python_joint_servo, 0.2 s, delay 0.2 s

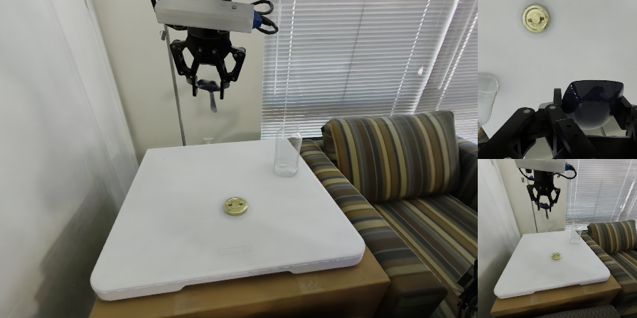R joints 17 32 -2 -86 -8 130 65, 737 182 314, 24 -6 -97, 69 71 12, 53. Camera 323 462 436, 65 -57 -50, -67 -75 -2
arm.servo_j([0.297, 0.562, -0.029, -1.500, -0.132, 2.276, 1.126])
arm.gripper.move(0.053)

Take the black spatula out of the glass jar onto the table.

arm.servo_j([0.439, 0.632, -0.113, -1.572, -0.364, 2.512, 1.232])
arm.gripper.move(0.014)
